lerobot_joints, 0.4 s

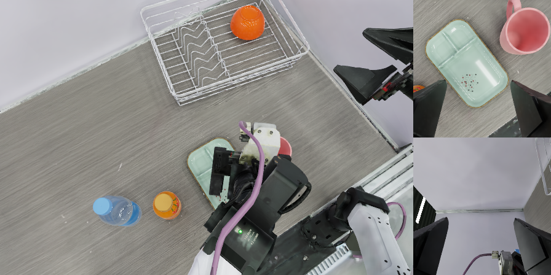R joints -53 44 42 5 -63 96, 254 -360 365, 98 17 2, 1 6 -100, 87. L joints -71 107 94 -37 -23 -24, 207 -128 172, 56 -43 -71, -61 -79 0, 86. Camera 142 8 758, 28 -18 -94, -53 -85 0
{"right_j1.pos": -53.2, "right_j2.pos": 44.1, "right_j3.pos": 42.4, "right_j4.pos": 4.5, "right_j5.pos": -62.8, "right_j6.pos": 96.1, "right_grip.pos": 100, "left_j1.pos": -70.9, "left_j2.pos": 107.5, "left_j3.pos": 94.4, "left_j4.pos": -37.5, "left_j5.pos": -23.0, "left_j6.pos": -24.5, "left_grip.pos": 99}

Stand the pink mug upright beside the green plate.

{"right_j1.pos": -53.2, "right_j2.pos": 44.1, "right_j3.pos": 42.4, "right_j4.pos": 4.5, "right_j5.pos": -62.8, "right_j6.pos": 96.1, "right_grip.pos": 100, "left_j1.pos": -71.5, "left_j2.pos": 106.1, "left_j3.pos": 94.5, "left_j4.pos": -36.3, "left_j5.pos": -24.7, "left_j6.pos": -23.8, "left_grip.pos": 100}
